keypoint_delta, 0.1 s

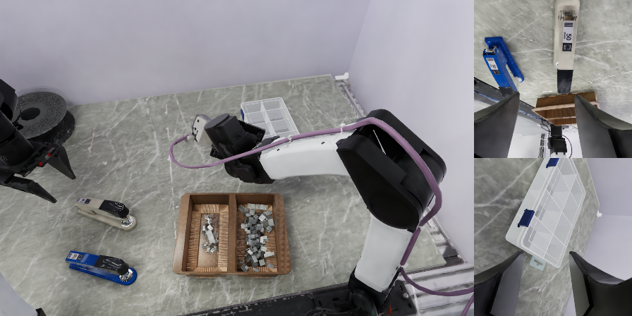R 34 599 555, -2 47 88, 35 -82 45, 48. L -380 572 391, 17 98 -7, 33 0 94, 59. Camera 711, 0 77 63, 100 0 0

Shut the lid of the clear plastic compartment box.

done
